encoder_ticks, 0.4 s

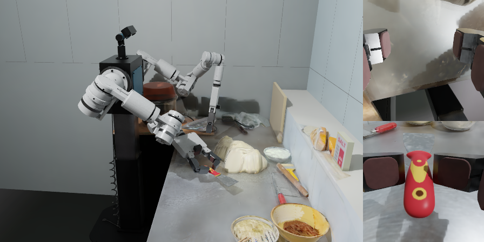R joints -38 101 143 85 32 -130 -19, 535 -323 68, 63 -68 -37, -74 -67 -2, 4. L joints -148 -92 135 -83 -59 116 -59, 500 142 113, -13 -21 -97, -10 -97 22, 101. Camera 520 -1774 871, -10 93 -34, 99 10 0
1614,3193,3677,3010,2407,569,1827,4,366,1004,3583,1101,1378,3365,1373,101

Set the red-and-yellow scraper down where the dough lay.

1621,3115,3523,3088,2223,572,1810,0,366,1004,3583,1101,1378,3365,1373,101
